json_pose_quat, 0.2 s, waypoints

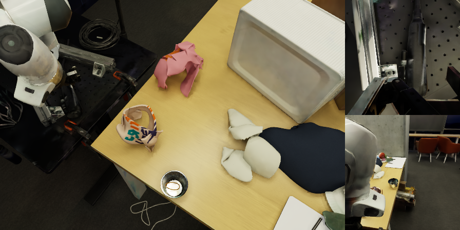R 239 -56 128, -38 21 -90, 45 89 2, 64. Camera 796 -225 751, -30 41 -86, 81 59 0
{"arm": {"position": [0.239, -0.056, 0.128], "rotation": [0.213, -0.223, -0.950, -0.060], "gripper": 0.064}}

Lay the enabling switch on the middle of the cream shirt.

{"arm": {"position": [0.239, -0.061, 0.126], "rotation": [0.212, -0.226, -0.949, -0.049]}}
